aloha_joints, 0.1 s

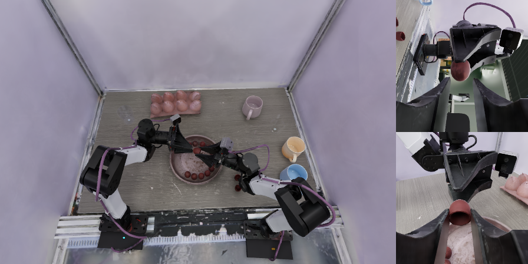R joints 33 85 25 72 -39 7, 258 -8 222, 30 94 17, 95 -31 0, 30. L joints -18 102 45 59 75 -92, 277 37 219, -5 -100 0, 1 0 100, 33. Camera -105 -13 1002, 50 2 -86, 5 -100 0
[-0.315, 1.788, 0.790, 1.026, 1.315, -1.602, 0.37, 0.568, 1.482, 0.432, 1.265, -0.674, 0.126, 0.34]

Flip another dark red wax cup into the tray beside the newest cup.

[-0.315, 1.788, 0.790, 1.026, 1.315, -1.602, 0.38, 0.568, 1.482, 0.432, 1.265, -0.674, 0.126, 0.27]
